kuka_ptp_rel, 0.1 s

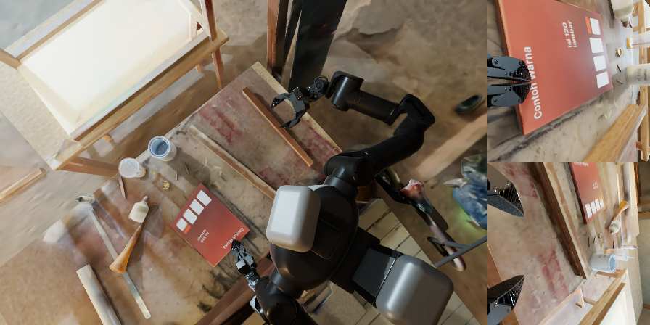R joints 63 -54 -51 -124 -37 16 54, 310 -357 218, 44 63 -64, 82 -57 0, 92. L joints 70 13 10 -129 2 4 -18, 161 233 33, 70 -31 -64, -41 -91 0, 0. Camera 241 13 1335, 7 -11 -99, -85 -53 0

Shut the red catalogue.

R: GRIP(92.3)
L: PTP_REL {A1 1.08, A2 2.30, A3 0.16, A4 -3.65, A5 1.75, A6 3.28, A7 2.11}
L: GRIP(13.0)
